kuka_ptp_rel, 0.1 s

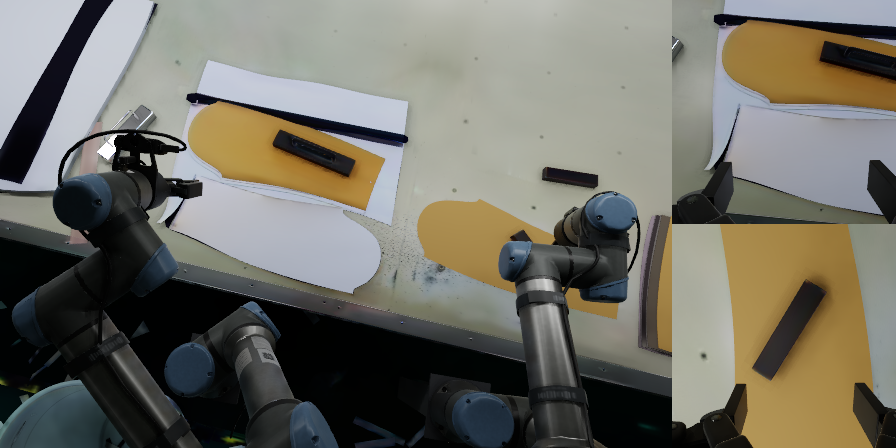R joints -87 -80 -118 -67 83 110, 430 -476 208, 8 -12 -99, -94 32 -11, 73. L joints -44 -53 -112 -85 70 39, 371 392 411, 47 0 -88, 3 -100 1, 88. Camera 84 10 1261, 28 5 -96, 16 -99 0

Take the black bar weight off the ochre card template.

R: PTP_REL {A1 -1.67, A2 -2.50, A3 0.59, A4 0.73, A5 1.60, A6 5.21}
R: GRIP(70.3)
